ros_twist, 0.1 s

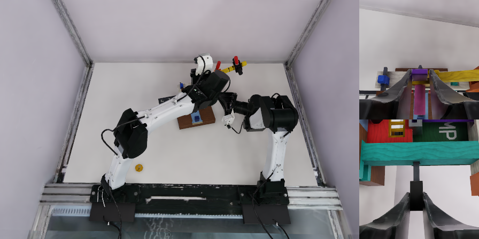R 446 -140 103, 30 95 0, 1 0 100, 16. L 430 -27 256, 94 23 -26, 23 -97 -1, 20. Camera -185 27 990, 49 1 -87, 1 -100 -1

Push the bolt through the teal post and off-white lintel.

right_twist: {linear: {x: -0.002, y: 0.021, z: 0.000}, angular: {x: 0.00, y: 0.00, z: 0.00}}
right_gripper: {position: 0.000}
left_twist: {linear: {x: 0.000, y: 0.000, z: 0.000}, angular: {x: 0.00, y: 0.00, z: 0.00}}
left_gripper: {position: 0.000}
